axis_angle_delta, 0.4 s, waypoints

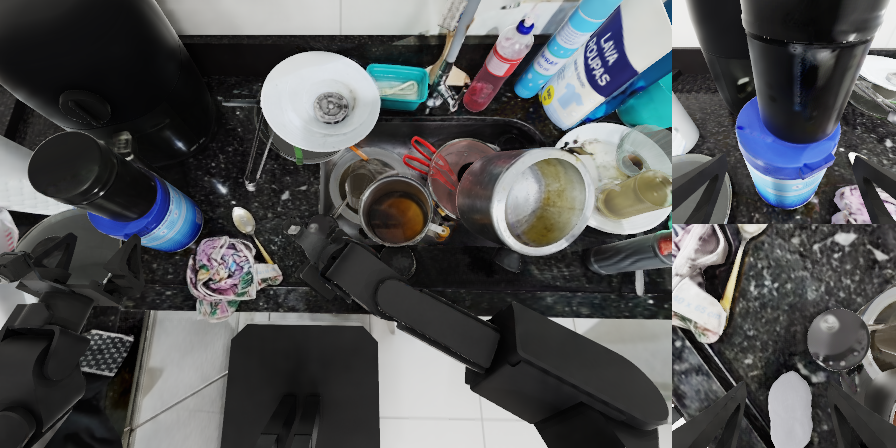R 367 -107 63, 25 35 -90, 80 -60 -1, 63. L 371 222 182, 94 -1 -34, -1 -100 1, 99. Camera 283 -146 624, 26 2 -97, 1 -100 -1

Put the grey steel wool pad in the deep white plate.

right position: -0.8 -1.3 0.0; rotation: -0.06 0.01 -1.00 4.4; gripper: 5.2
